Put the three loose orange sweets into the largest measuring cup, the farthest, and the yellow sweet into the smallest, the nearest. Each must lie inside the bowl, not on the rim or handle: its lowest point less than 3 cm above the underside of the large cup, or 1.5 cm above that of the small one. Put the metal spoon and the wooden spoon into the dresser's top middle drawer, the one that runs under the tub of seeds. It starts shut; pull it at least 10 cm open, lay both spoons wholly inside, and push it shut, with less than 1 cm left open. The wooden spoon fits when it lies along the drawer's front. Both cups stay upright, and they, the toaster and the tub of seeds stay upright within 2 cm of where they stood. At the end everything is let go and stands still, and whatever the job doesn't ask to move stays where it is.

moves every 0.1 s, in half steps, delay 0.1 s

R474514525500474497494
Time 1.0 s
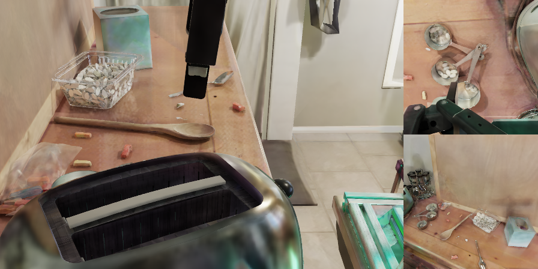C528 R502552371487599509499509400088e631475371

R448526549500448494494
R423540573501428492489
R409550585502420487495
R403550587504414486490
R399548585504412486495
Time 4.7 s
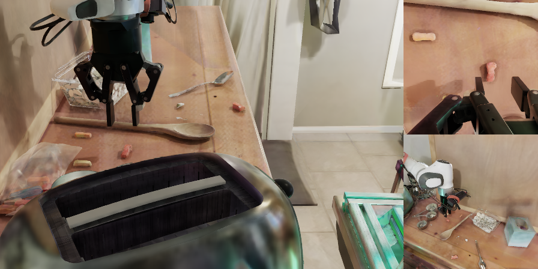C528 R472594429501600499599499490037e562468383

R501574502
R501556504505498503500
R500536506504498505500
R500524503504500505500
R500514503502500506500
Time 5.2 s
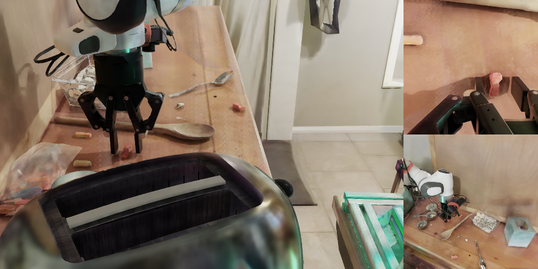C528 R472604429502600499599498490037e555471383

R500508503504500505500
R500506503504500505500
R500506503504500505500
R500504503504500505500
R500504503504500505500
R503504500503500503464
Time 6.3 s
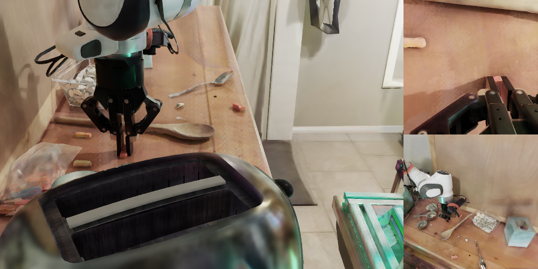C528 R471605430499600501599501490010e555471383

R506502498499500498490
R506504498499500498490
R506502498
R506504498
R505460490
R503418485
R493400436499502498490
R480392389500508500490
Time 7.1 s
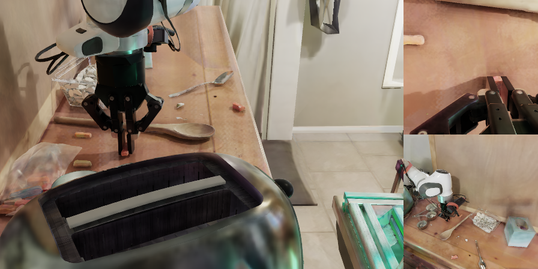C528 R472601428500600501600500491010e559469382

R472408343500510500490
R473430319500512500490
R477450321499514498490
R479462332500514497490
R486494384502512496490
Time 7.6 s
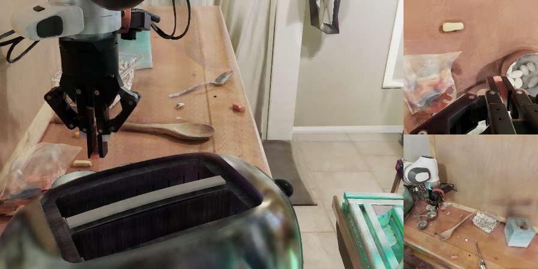C528 R466589395499600500599501485010e568466379

R489524428503508497490
R495552473503506497490
R490570498503506500490
R487556506
R483534504
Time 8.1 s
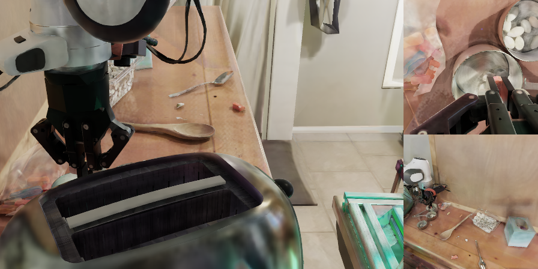C528 R467598386500600501599500483010e566466376

R480510501500504500514
R479496500500504503510
R479492500500504503510
R479492500
R484494500
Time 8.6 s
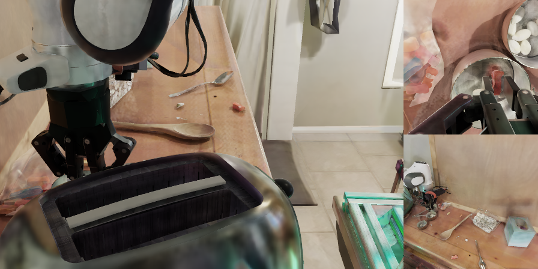C528 R466599386500600501598501482020e563467375

R490498501
R496502501
R500504500
R502504499
hold
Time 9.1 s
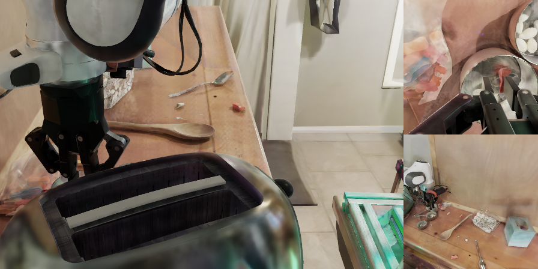C528 R464599387499600501598501481020e562468375

hold
R503498497
R504496499
R504498499
R503498500
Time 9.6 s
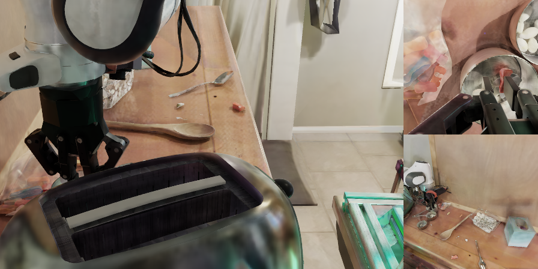C528 R464599386500600502598501481020e562468375

hold
hold
hold
hold
hold
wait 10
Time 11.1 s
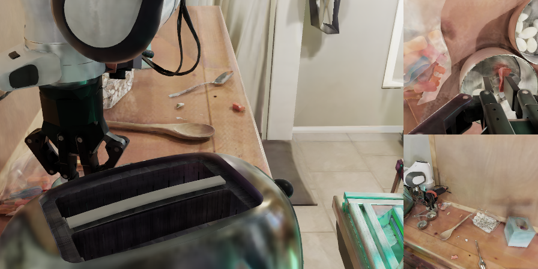C528 R464599386500600501598501481020e562468375

hold
R501456502
R501414502
R501404517500520500500
R503412534501542502500
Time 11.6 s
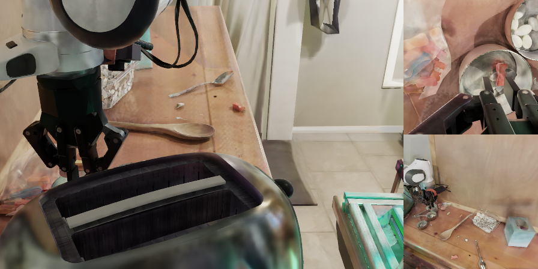C528 R464592386500600500598500479020e565467376

R507448555503562500500
R507480567504576499500
R507502573506584498500
R505510574506586498500
R502512577506588498505
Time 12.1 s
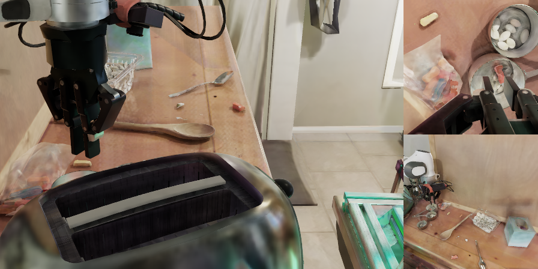C528 R465584395500600498578499437020e571465379

R496514579506588498505
R488514586506588498505
R480516591506588498500
R469518602506586498500
R460520614506584498500
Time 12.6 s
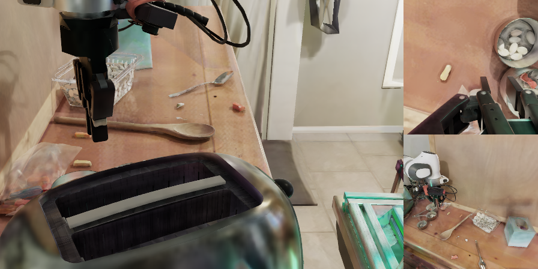C528 R466585409500600498532498405026e568466381

R443522637504570499507
R428526657504558499507
R416528673505546496509
R410530678503540495500
R425530628505528493500
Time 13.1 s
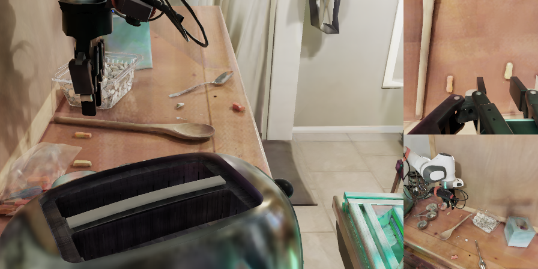C528 R457585435498600499495499400036e557470383

R445528578503514495500
R464526535503506495500
R478518514
R486510509
R491508508
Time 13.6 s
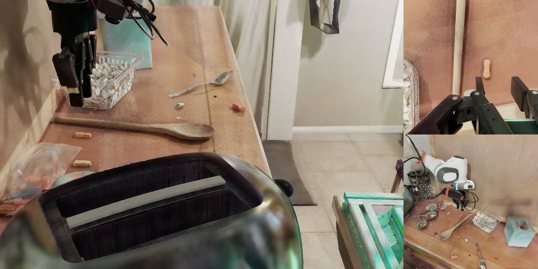C528 R451588444500600500488500401036e546476385

R492508506
R495510507
R497508505
R500504503
hold
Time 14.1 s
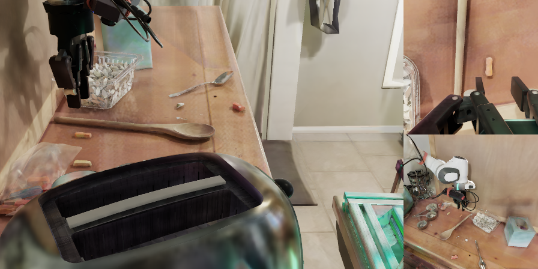C528 R450589444501600500488501401036e545477386

hold
hold
hold
hold
hold
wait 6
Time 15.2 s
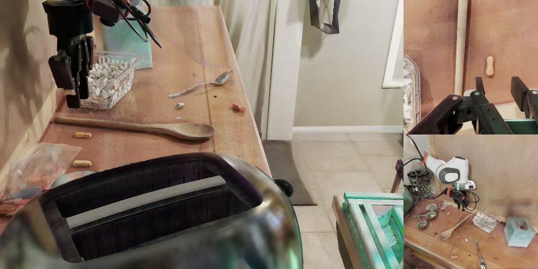C528 R450589445501600500488501401036e544477386

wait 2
R503502500
R503502500
R504540499500496500500
R506578495
R503596497
R495602504503494503500
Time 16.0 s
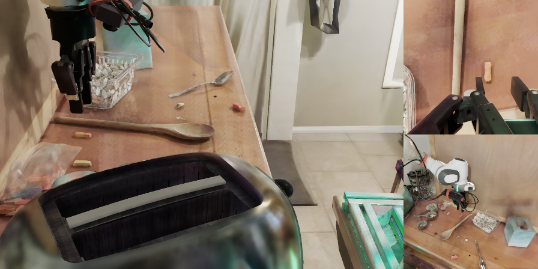C528 R452594443502600499488499401036e544478386

R491586511503494503500
R488566513503494503500
R485542513504496505500
R485526513502496506500
R485514510502496506500
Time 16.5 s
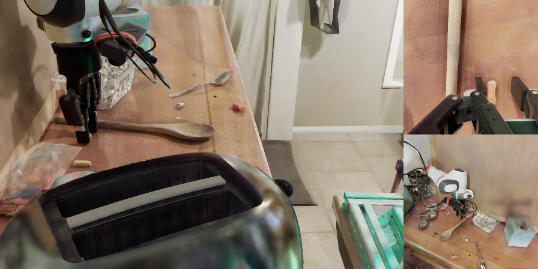C528 R453605443503600500488500401036e539481387

R486510512502496506500
R486508512502496506500
R488506510501496504500
R489506509
R494504508
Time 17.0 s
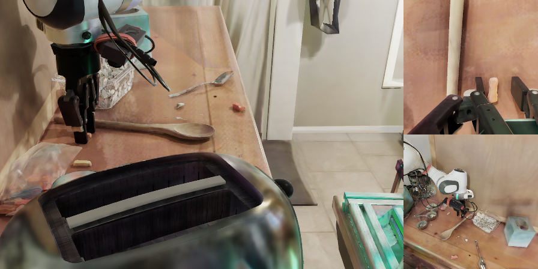C528 R452605443502600500489500401036e539481387

R492504506501498502464
R492504506501498502464
R492504506501498502466
R494506502501498502476
R494506502501500502486
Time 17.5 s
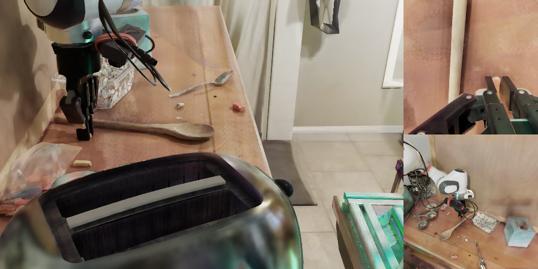C528 R451605444501600500490500401008e539481387

R494506502503500500493
R496506501502500499493
R498506501502500499493
R498506501
R498506501
R499464496
R501422489
R512406440502498499493
R532396392500496497493
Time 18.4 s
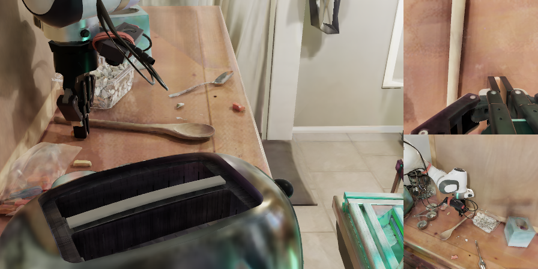C528 R449602443500600501491501400008e541479386

R553410346500496497493
R571430317499496496493
R583448307497496497493
R588456306497496497493
R585460316499496498493
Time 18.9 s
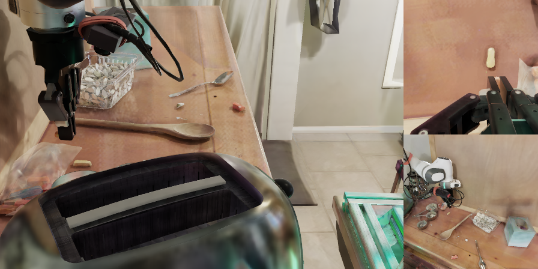C528 R453591412501600500496500400008e554471379

R580462325500496500493
R569488368
R557516410501498502493
R543546458
R532566489
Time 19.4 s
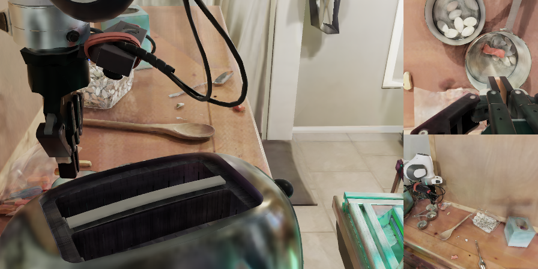C528 R461592386501600499500499400008e564467376

R523550502
R515528503
R511508501503504500514
R510496499501504502510
R510492499501504502510
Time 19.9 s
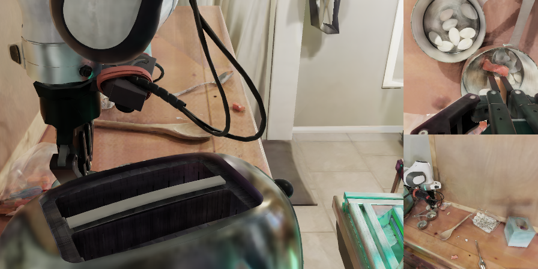C528 R463599386501600500500500400017e562468375

R512492498
R512492498
R512492498
R509492498
R506494500
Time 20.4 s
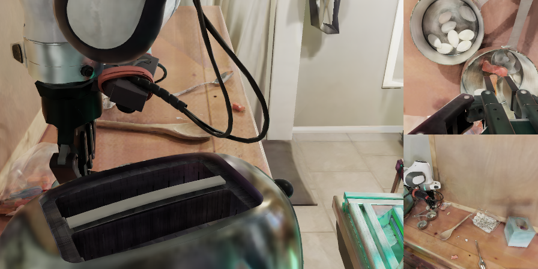C528 R464599386501600501498501400018e562467375

R503496500
hold
hold
hold
hold
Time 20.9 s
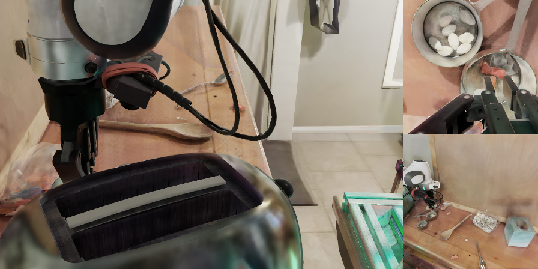C528 R465598386501600501498501400018e564467376

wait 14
R496460501
R497422503
R491416539499500498505
R491420573497500497505
R486450617497502497511
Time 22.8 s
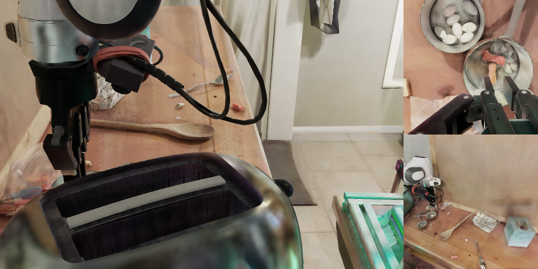C528 R461590389499600501498501400023e565467377

R482482646499500496507
R477504656498498494512
R468518655498498494507
R473518604495498494506
R481514555495498494500
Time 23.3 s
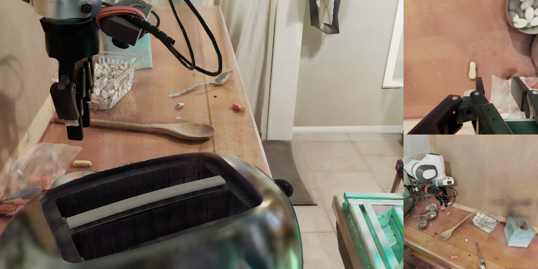C528 R457588417499600503497503400037e561468380

R489508512493498495500
R495500494493498495500
R499494490493498498500
R501492489493498498500
R502494490493498498500
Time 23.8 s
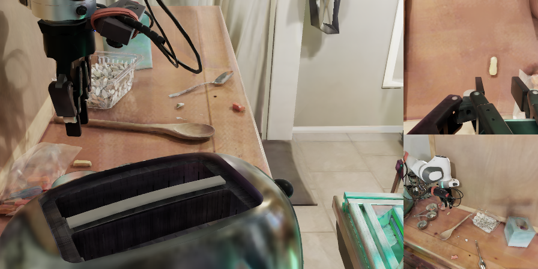C528 R455589420500600502497502400037e556470381

R503496495
R503498497
hold
hold
hold
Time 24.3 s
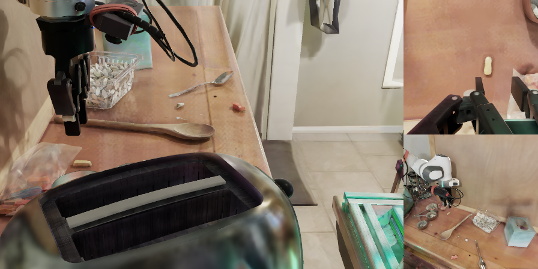C528 R455588419501600500498500400037e555471381

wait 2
R503538503501502502496
R503576500
R503596500
R500602500
R497584503
R494562502
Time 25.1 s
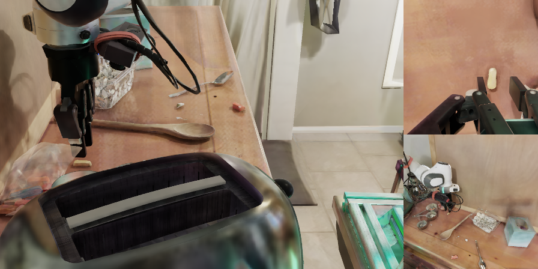C528 R457601419503600500497500400033e551473381

R494536502
R496520501
R494510500
R496506498
R496506498
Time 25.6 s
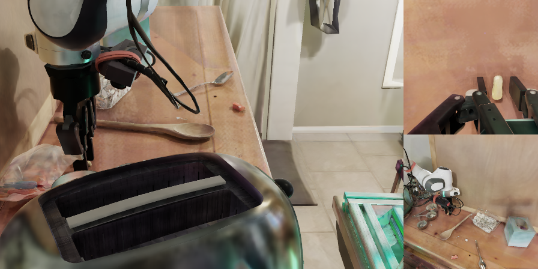C528 R456605419503600500497500400033e547475381

R497504500
R499502498
hold
R503502497500502500468
R503504497500502500468
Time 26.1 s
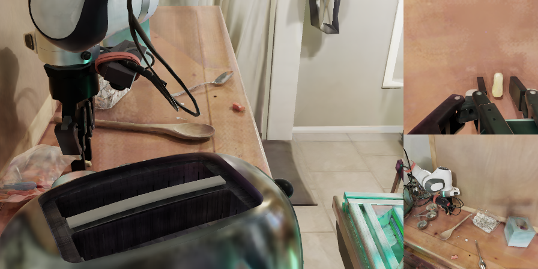C528 R455605419501600500497500400031e547475381

R503504497500502500470
R505504496500502500480
R506504498500502500490
R504504499500502500491
R504504499500502500491
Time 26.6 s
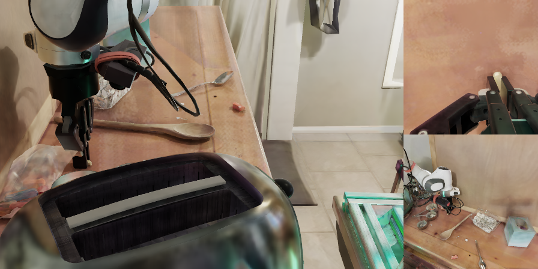C528 R455605419501600500497500400009e549474381

R504504499500502500491
R504504499
R504504499
R512462495
R519418492
R567406475
R617402456
R661422440
R688442428
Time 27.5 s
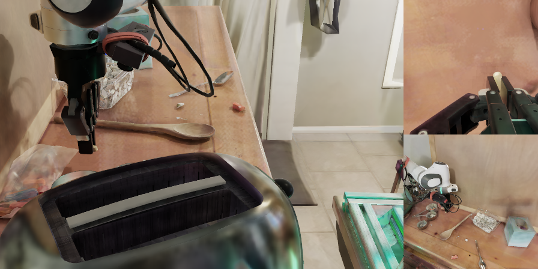C528 R464595416501600501497501400009e561469381

R688458425
R681466426
R665474432
R653478439
R617498456
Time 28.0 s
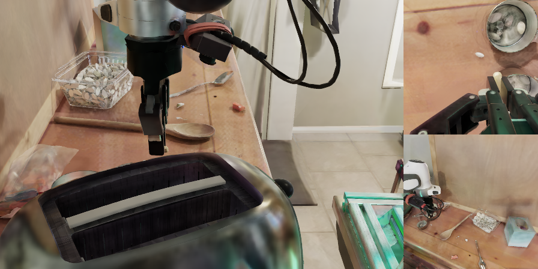C528 R492591404501600500497500400009e589464381

R583516472
R551534486
R524548498
R510538502
R504526507
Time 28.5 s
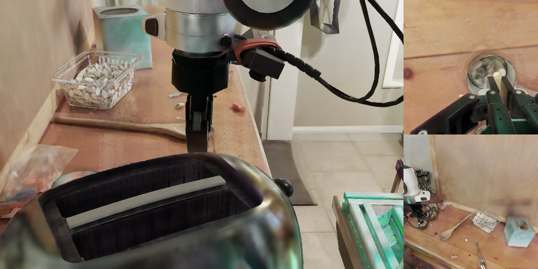C528 R503597400500600498497498400009e600465381

R499512511504500499514
R498506510504502499508
R498502510504502499508
R498500510
R498500510
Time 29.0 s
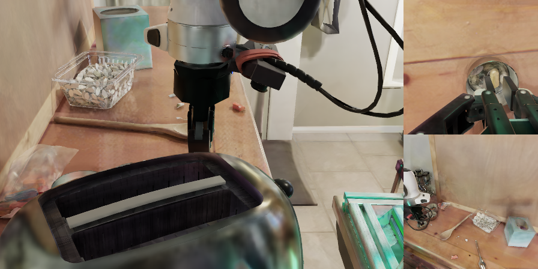C528 R503598400501600499496499400017e598464381

R498500507
R497500505
R498500504
R497500503
hold
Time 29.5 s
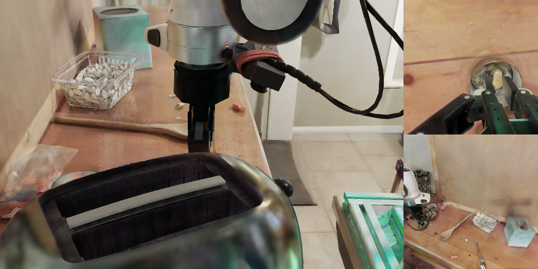C528 R503598401501600500496501400017e598464381

hold
hold
hold
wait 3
R504462515500504500500
R509424532500510500500
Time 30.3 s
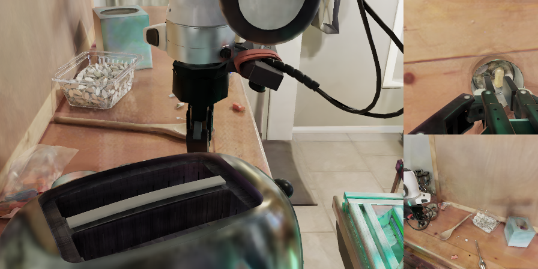C528 R503598401501600501496501400017e599464381

R525426586500530500505
R541438633500548500505
R557464669498560501507
R564484681499566498500
R561492681497568497507
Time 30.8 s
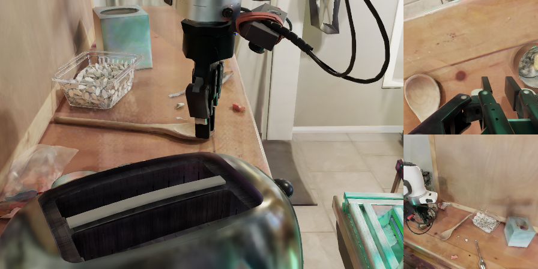C528 R507589424499600500468500405025e602465381

R556498681499568496500
R550500683499568493507
R547504683498568494500
R541504682498568494507
R540506684496570495500
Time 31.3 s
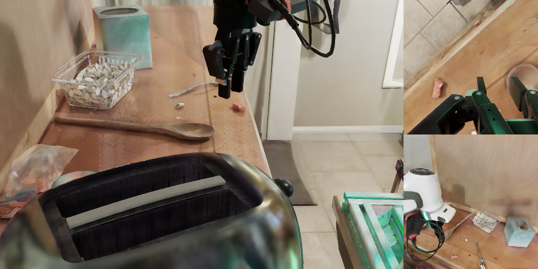C528 R518588459499600501432500427033e594465385

R523506630496550495500
R511508575496530495500
R498508525495514497500
R494504500494506500500
R495498491494504500500
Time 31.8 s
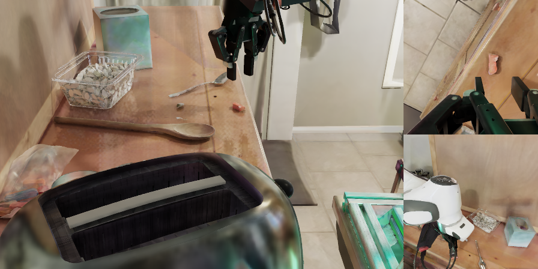C528 R521589476502600502418503442037e583465390

R495496488494502502500
R497494490
R498496491
R502496496
R503498497
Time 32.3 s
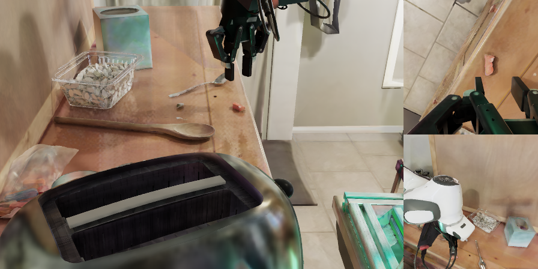C528 R520589475501600500417501444037e582465390

hold
hold
hold
hold
hold
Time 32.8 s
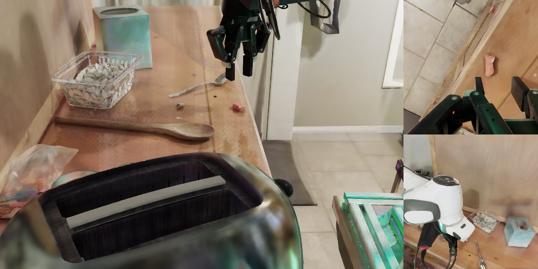C528 R521589475501600500418501443037e582465390

hold
hold
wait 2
R500538497500498500500
R502576496500494500500
R502596499
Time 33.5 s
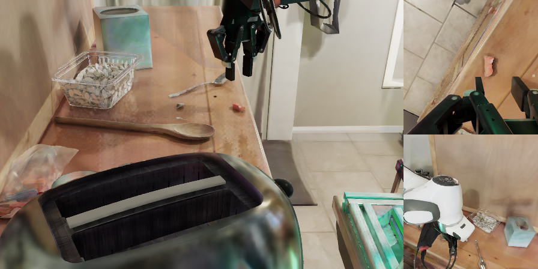C528 R521590474500600498418499442037e581466391

R504604507
R503588513505498496500
R501568517506500498500
R499544517506500498500
R499530517507500499500
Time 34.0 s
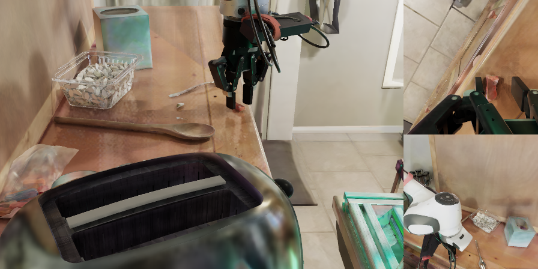C528 R521604473501600497419499441037e573467393

R499516517506500500500
R497510515
R497506515
R497504515
R499504511
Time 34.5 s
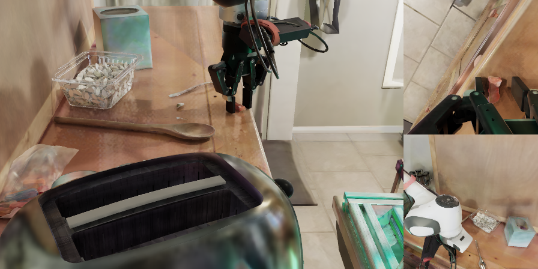C528 R521605473501600498419499441037e571468394

R499504511
R499504511504500499464
R499504511504500499464
R499504511504500499466
R499506508504500499476
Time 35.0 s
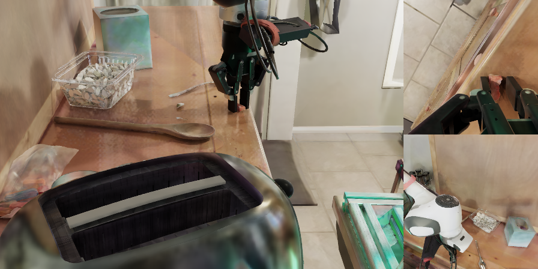C528 R521605474500600499419499441015e571468394

R501506507502500499485
R501506504502500499489
R503506503502500499489
R503506503502500499489
R503506503
R503506503
R499464496
R495422491
R468408446502486499490
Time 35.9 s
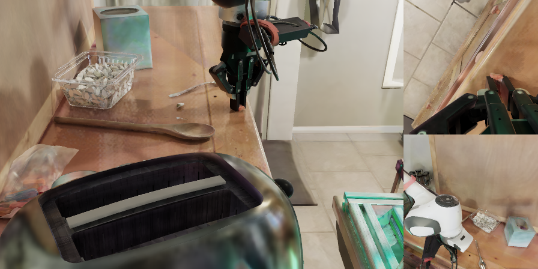C528 R521604475501600501420502440012e573467393

R439404397497474500490
R415422349494462502490
R409444323494458502490
R412464312496456501490
R419472314496454498490
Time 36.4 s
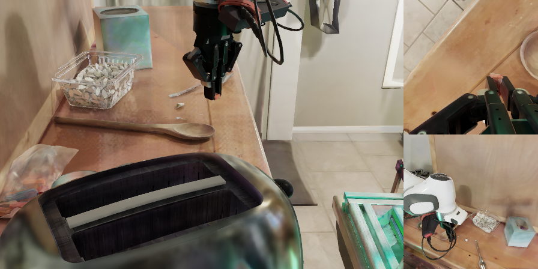C528 R504592455500600502436502423012e580465387

R420474319496454498490
R423474325496454498490
R422472327497454497490
R422472330497454497490
R421472329496454498490
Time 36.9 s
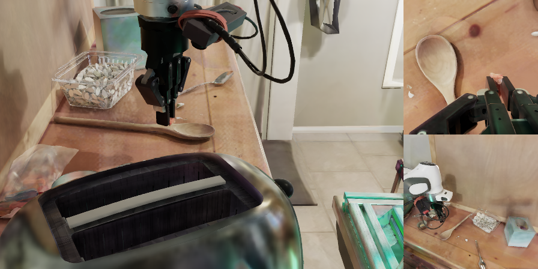C528 R485590423500600502463502407012e581464382

R416470332495456497490
R413472338495454497490
R408474342496454495490
R424498373498462494490
R440522401496470493490
